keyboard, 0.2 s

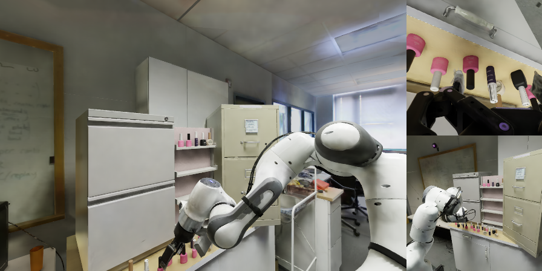R -133 466 619, -45 88 17, -40 -3 -91, 88. Camera 573, 0 -1 100, 100 1 0

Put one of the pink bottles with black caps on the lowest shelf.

> a6 f1 w5 i1 q2 j3
